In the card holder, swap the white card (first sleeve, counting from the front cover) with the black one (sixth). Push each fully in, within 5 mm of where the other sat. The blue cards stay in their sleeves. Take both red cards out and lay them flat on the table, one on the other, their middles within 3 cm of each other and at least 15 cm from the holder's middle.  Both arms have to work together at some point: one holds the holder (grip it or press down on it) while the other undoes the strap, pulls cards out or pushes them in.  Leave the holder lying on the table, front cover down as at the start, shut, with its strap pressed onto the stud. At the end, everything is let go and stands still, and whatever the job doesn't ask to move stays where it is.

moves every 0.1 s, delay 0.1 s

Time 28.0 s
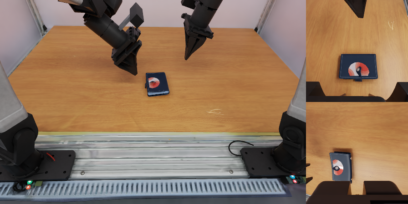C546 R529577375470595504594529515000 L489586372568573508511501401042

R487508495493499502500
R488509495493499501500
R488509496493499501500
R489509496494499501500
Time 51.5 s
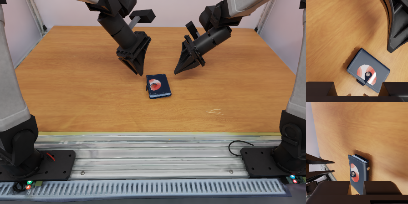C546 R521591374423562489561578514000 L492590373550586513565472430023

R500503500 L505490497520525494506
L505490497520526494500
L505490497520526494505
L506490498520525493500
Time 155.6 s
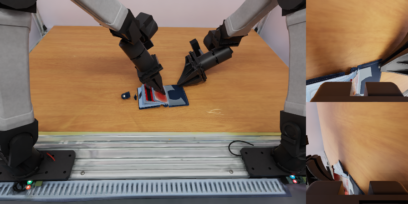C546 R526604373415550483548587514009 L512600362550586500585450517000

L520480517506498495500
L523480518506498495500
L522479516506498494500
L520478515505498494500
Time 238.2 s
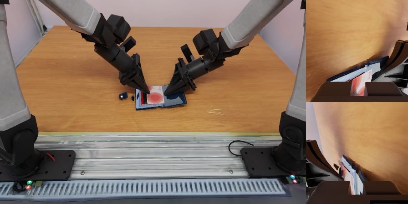C546 R513602359416554491553584509000 L499598361564577501577436506000

R501498500 L497507499499499504500
L497508499499499504500
R501501498 L497508499499499504500
R501501498 L497508499499499504500
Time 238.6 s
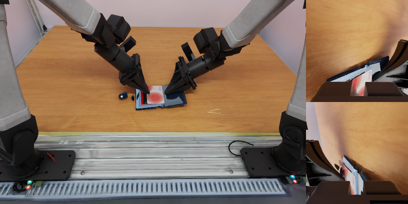C546 R513602360416554492553584510000 L499598361564577501577436506000

L497507499499499504500
L497508499499499504500
L497507499499499504500
L497507499499499504500
R500500500500500500490 L498505499499499504500
L498503499499499504500
L499501500499499504500
L499498500499499503500
L499498500499499503500
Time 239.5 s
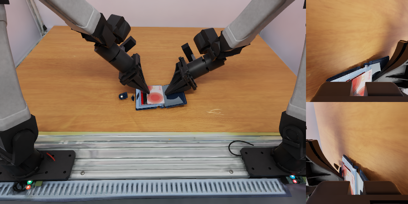C546 R513602359416554491553584510000 L499598361564577501577437506000

L500499500500499503500
L500494501
L500489500
R499498506500500503514 L500484501
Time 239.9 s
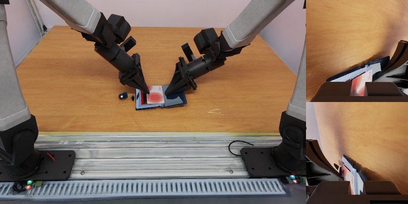C546 R513602359416554491553584510000 L499598361563578501577437506000

R498496512499500506508 L501479502
R497494518499500509511 L503480502
R495493522499499511500 L504481504503500499500
R494496517499499508506 L497483509504501499500
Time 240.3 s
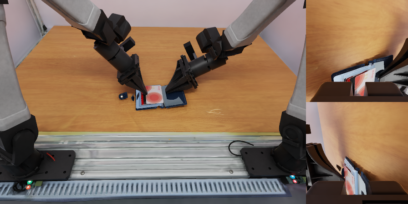C546 R514601362414551493550586510009 L497598360559581499580441509000

R494498509498498506500 L488486514504501499500
R495500504498498504500 L483488518505501499500
R495501505498499503500 L479490522505501500500
R495502506 L487489520505501499500
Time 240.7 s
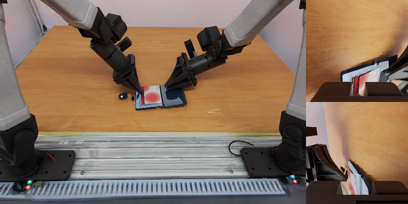C546 R514599364412547492546588510012 L492599360556582498582444510000

R495502506 L498491515505502497500
R496502504 L504493512505502496500
R498500502 L506497511505501496500
L506498510504501495500
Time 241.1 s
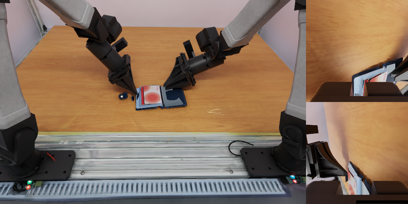C546 R513600365411545492545589509012 L489601363555583498583445509000

L504496507503500496500
L503494503501500497500
L503492503501500497500
L503494503501500497500
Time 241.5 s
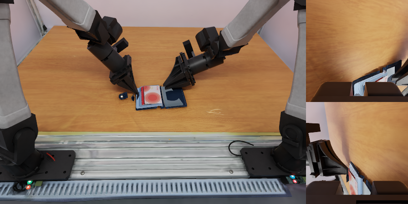C546 R513600365411545491544589509012 L490603364556583500583444507000

L504497504501500497500
L504499504501500497500
L504501504501500497500
L504503504
L504506504
L503505504
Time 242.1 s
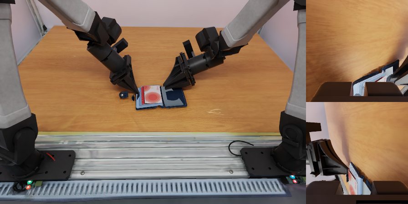C546 R513600365411545491544589509012 L490603364559581499581442508000

L502505504
L501505504
L500505504
L500505503
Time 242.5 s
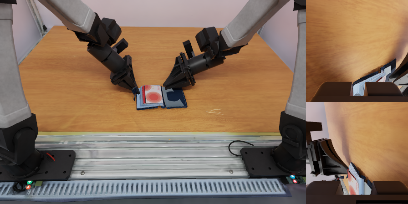C546 R513600365411545491544589509012 L491603365560580499580440507000

L500504503
L500504503
L500504503
L500504503
L500504503
L500504504
L500504504
L500504503
R498502500 L500504503
R496503500 L500504504
